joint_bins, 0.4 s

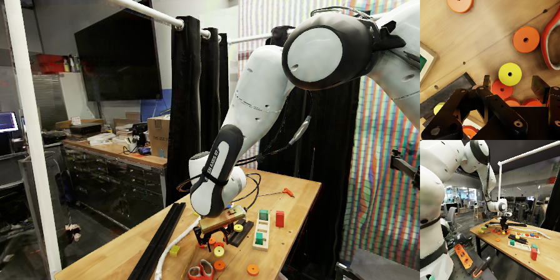R joints 22 38 -14 -118 3 151 32, 557 58 37, -6 -13 -99, 40 90 -14, 58. Camera 108 480 561, 72 -65 -22, -68 -73 -5

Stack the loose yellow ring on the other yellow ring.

127 131 129 128 129 131 128 181
